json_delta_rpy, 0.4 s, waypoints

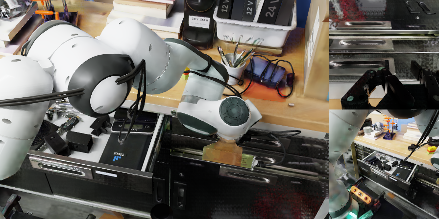R 589 -386 267, 49 6 -87, -8 100 2, 43. Camera -219 -437 1197, 67 21 -71, 30 -96 0

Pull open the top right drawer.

{"arm": {"position": {"x": 39.1, "y": -7.8, "z": -31.2}, "rotation": {"roll": -1.1, "pitch": -0.6, "yaw": -0.9}}}
